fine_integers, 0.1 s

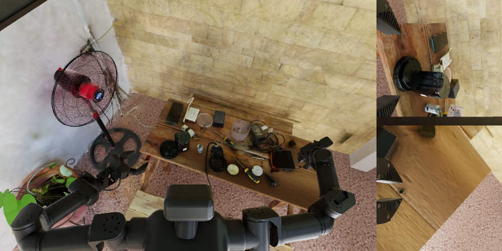R 421 -689 64, 14 -27 -95, -90 -43 -1, 26. L 423 247 140, 70 -58 -42, -64 -77 0, 99. Camera -98 0 1244, 55 -1 -83, 0 -100 1
42061,-68850,6391,24990,-15783,4039,2556,42342,24672,13961,22401,-8104,14242,9864

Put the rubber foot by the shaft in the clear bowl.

41945,-68918,6084,25001,-15719,4010,2644,42336,24666,13953,22392,-8095,14239,9789
